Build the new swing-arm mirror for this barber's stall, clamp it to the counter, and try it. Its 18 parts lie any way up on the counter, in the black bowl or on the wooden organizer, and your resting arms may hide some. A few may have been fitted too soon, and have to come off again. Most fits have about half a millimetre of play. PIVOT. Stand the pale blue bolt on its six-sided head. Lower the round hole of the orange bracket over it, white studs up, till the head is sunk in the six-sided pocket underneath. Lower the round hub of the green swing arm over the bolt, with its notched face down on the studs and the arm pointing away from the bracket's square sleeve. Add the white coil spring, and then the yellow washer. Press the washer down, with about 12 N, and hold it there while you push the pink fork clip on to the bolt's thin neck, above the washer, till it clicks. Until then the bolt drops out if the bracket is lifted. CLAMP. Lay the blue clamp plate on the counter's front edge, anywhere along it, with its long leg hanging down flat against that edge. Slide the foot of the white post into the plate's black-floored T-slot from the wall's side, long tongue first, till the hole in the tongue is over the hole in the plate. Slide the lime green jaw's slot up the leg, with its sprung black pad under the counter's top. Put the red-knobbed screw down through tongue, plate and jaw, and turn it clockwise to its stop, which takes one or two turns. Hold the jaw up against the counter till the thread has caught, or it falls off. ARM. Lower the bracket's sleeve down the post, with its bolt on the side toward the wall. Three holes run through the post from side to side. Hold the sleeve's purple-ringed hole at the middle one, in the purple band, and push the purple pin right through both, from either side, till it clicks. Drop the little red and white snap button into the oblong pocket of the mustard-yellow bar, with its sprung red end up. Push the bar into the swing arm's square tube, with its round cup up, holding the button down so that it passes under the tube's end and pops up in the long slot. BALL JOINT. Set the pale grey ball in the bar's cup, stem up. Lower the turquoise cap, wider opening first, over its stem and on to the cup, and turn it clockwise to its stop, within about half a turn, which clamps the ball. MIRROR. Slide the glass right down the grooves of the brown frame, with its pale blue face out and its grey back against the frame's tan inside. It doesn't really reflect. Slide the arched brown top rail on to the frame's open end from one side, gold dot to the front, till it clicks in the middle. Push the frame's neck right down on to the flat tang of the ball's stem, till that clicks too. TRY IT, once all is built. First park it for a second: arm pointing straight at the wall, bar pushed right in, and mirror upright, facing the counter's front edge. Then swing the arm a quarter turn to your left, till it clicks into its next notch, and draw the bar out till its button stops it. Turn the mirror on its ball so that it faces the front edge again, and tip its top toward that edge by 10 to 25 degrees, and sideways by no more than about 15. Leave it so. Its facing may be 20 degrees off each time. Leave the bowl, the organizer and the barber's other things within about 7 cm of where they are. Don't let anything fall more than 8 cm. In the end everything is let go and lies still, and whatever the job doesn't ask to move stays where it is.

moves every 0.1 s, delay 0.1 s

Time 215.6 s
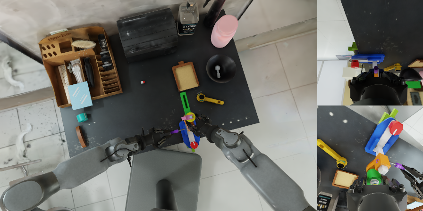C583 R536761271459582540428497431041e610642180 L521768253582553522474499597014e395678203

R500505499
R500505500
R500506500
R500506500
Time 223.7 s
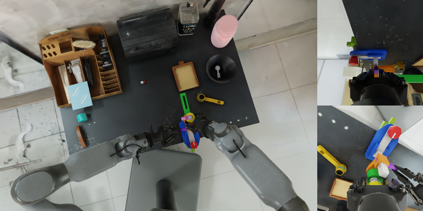C583 R537765270469591529427497432041e600641186 L531768256582554521475501597014e403676212

L502500502
L503500502
L504500502
L503500502
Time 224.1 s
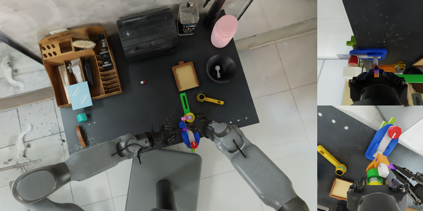C583 R537765270469591529427497432041e600641186 L532768256582554521475501597014e404676213

L502500501
L502500501
L500500500
hold
L499500500
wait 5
R500498500 L500499500
R500498500500500500520 L500499500500500500520
R500499500500500500520 L499499500500500500520
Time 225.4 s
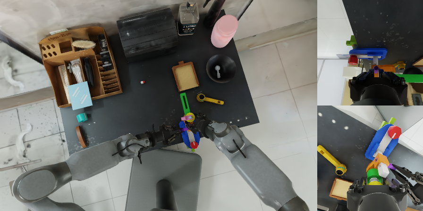C583 R536765270469590529427497432043e600641186 L532768256582554521475501597015e404676213

R501499500500500500516 L499499500500500500517
R503501500 L500500500500500500505
R503501500
R503502500
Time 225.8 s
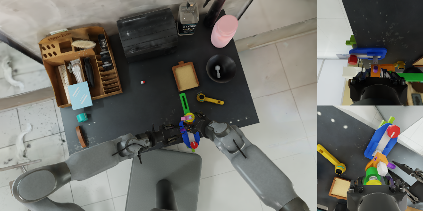C583 R536764270468590529427496432059e600640186 L532768256582554521475501597032e404676213

R502501500
hold
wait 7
L492495498
L485490496
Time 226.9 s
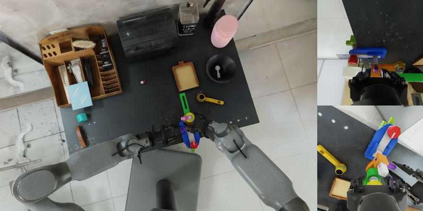C583 R536764270469590529427496432059e600640186 L531768256582554520475502597032e402675210

L468482507499500505500
L455479517498500510500
R502496499 L453481541497498516500
R503492497 L456489554495497521500
